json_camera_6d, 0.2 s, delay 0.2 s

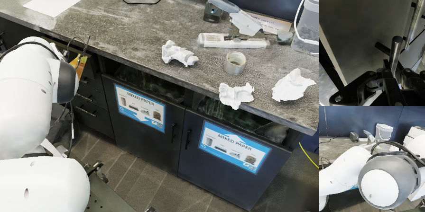R -443 -204 1261, -14 -21 97, -37 92 14, 13. Camera 726, 0 -65 -76
{"arm": {"position": [-0.443, -0.204, 1.261], "rotation": [0.916, 0.342, 0.212, -0.375, 0.916, 0.143], "gripper": 0.013}}

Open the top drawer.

{"arm": {"position": [-0.490, -0.138, 1.206], "rotation": [0.898, 0.382, 0.218, -0.390, 0.921, -0.005], "gripper": 0.000}}
